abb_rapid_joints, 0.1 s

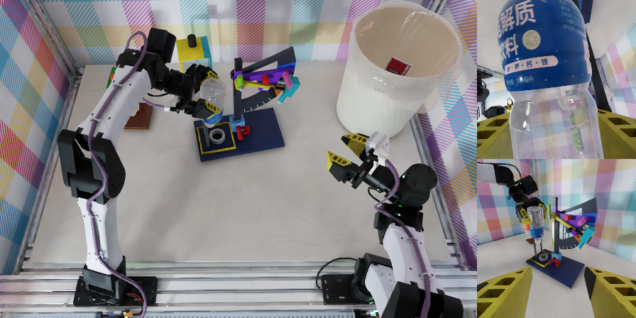R joints -17 50 15 41 -64 6, 268 -231 244, 69 72 4, 73 -69 0, 54. L joints -16 119 116 -60 50 -110, 428 51 235, 6 -82 -57, 98 -5 19, 62. Camera -166 -6 948, 50 1 -87, -1 -100 -1
T_ROB_R: MoveAbsJ [-17.0,49.8,14.5,40.8,-63.9,5.6], vmax, fine, tool0;
T_ROB_R: g_MoveTo 53.9;
T_ROB_L: MoveAbsJ [-15.9,118.9,115.7,-59.5,50.5,-109.7], vmax, fine, tool0;
T_ROB_L: g_MoveTo 62.3;

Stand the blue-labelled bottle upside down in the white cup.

T_ROB_R: MoveAbsJ [-16.8,49.2,14.5,40.7,-63.5,5.4], vmax, fine, tool0;
T_ROB_R: g_MoveTo 54.0;
T_ROB_L: MoveAbsJ [-15.0,123.1,118.4,-56.8,54.6,-109.7], vmax, fine, tool0;
T_ROB_L: g_MoveTo 56.3;
